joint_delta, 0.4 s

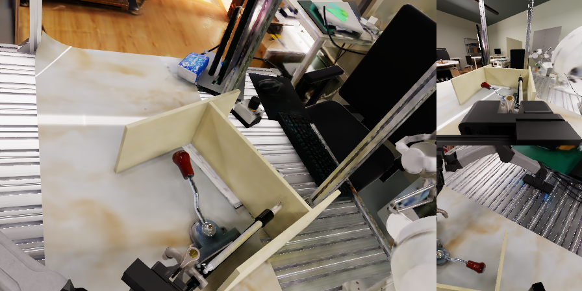R joints -44 151 127 24 -82 2, 549 -289 168, 79 62 0, 62 -79 -2, 6. Camera 325 -509 765, 45 57 -68, 89 -30 34

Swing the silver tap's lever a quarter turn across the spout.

R503458418502544486494
